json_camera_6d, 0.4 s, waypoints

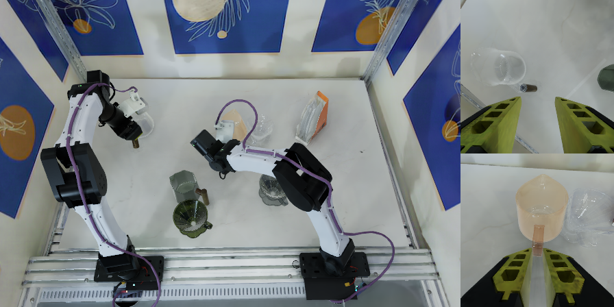R -7 -36 1062, 14 -32 93, 99 3 -14, 13. L -322 -82 999, 25 26 93, 67 65 -36, 47. Camera 967, -1 -51 -86
{"right": {"position": [-0.007, -0.036, 1.062], "rotation": [-0.014, -0.945, -0.326, 0.990, 0.033, -0.140], "gripper": 0.013}, "left": {"position": [-0.322, -0.082, 0.999], "rotation": [0.703, -0.711, 0.016, 0.667, 0.652, -0.361], "gripper": 0.047}}

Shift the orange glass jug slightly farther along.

{"right": {"position": [-0.020, -0.061, 1.080], "rotation": [-0.063, -0.935, -0.349, 0.996, -0.083, 0.041], "gripper": 0.000}, "left": {"position": [-0.295, -0.034, 0.958], "rotation": [0.882, -0.470, 0.036, 0.462, 0.848, -0.260], "gripper": 0.046}}
